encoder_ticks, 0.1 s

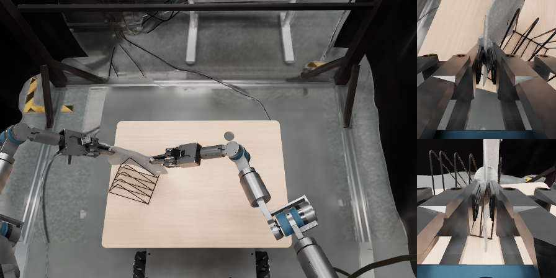R joints 153 -104 -114 -14 79 62 -89, 550 181 184, 8 87 -49, 100 -10 -1, 9. L joints -134 -52 134 -53 89 -71 -99, 590 363 187, 15 -56 -81, -97 -26 0, 9. Camera 71 -50 1419, 42 1 -91, 0 -100 -1
3786,867,752,1890,2943,2754,1036,9,520,1458,3573,1443,3064,1245,918,9

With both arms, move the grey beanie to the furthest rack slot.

3789,864,752,1901,2945,2752,1028,4,521,1454,3572,1450,3063,1247,919,3
